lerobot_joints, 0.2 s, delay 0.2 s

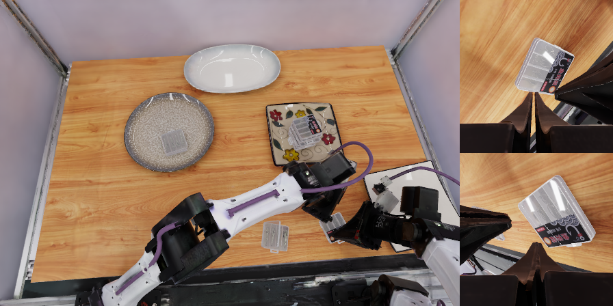R joints -14 60 22 -38 -35 17, 156 -239 39, 32 50 -80, -34 -73 -59, 0. L joints -62 136 113 -37 17 -30, 196 -211 47, -5 -56 -83, -58 -66 48, 0. Camera 50 43 795, 40 -1 -91, -2 -100 0
{"right_j1.pos": -13.8, "right_j2.pos": 60.1, "right_j3.pos": 22.1, "right_j4.pos": -38.2, "right_j5.pos": -35.1, "right_j6.pos": 16.7, "right_grip.pos": 0, "left_j1.pos": -62.4, "left_j2.pos": 136.3, "left_j3.pos": 112.7, "left_j4.pos": -36.8, "left_j5.pos": 17.0, "left_j6.pos": -30.3, "left_grip.pos": 0}

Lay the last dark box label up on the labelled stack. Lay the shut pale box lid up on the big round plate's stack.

{"right_j1.pos": -17.8, "right_j2.pos": 54.1, "right_j3.pos": 30.3, "right_j4.pos": -54.9, "right_j5.pos": -35.5, "right_j6.pos": 9.8, "right_grip.pos": 0, "left_j1.pos": -61.0, "left_j2.pos": 121.7, "left_j3.pos": 103.5, "left_j4.pos": -41.1, "left_j5.pos": 14.7, "left_j6.pos": -34.0, "left_grip.pos": 0}
